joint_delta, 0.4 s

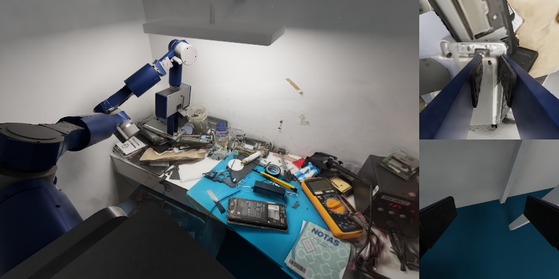R joints -103 78 102 -103 22 44 -13, 570 -401 -213, 75 -2 -66, 0 -100 3, 86. L joints -145 -50 120 -80 -53 125 60, 490 582 75, -15 7 -99, -96 -25 13, 19. Torso joints 369. Base. Head 41 38. Camera 101 37 526, 59 53 -61, 66 -75 -1

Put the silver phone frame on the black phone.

L510500498507499490507494 B500500500
